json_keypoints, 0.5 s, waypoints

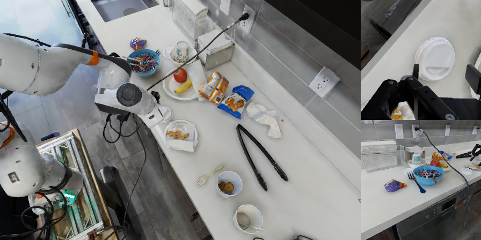R 474 58 79, 30 30 -90, 63 65 43, 66. Camera 313 -444 880, 25 44 -86, 87 -49 0
{"arm": {"points": [437.2, 21.8, 187.4, 446.7, 29.7, 60.4, 500.8, 85.8, 97.3]}}

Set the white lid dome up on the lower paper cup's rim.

{"arm": {"points": [485.8, 51.8, 191.9, 467.6, 30.2, 64.9, 534.8, 102.9, 82.7]}}
